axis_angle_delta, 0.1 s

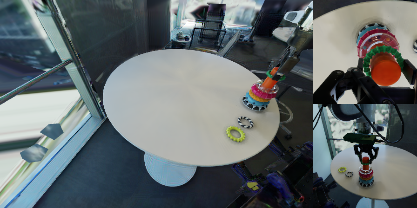R 446 -136 170, 1 0 -100, -44 90 -1, 64. Camera 279 502 464, 61 -34 -72, -48 -88 1

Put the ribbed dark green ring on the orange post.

position: -0.1 0.0 -1.8; rotation: -0.21 0.74 0.63 0.2; gripper: 2.4
